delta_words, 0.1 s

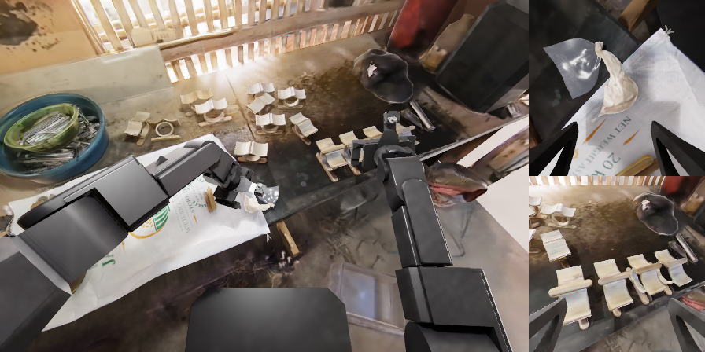R 301 502 395, 10 52 85, 99 -16 -2, 99. L -60 640 302, 29 96 1, -37 12 -92, 71. Base. Camera 726, 1 87 50, 100 -1 0

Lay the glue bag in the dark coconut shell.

L left 1 down 8 near 6 tipnear 2 cw 4 tipleft 2 close 4
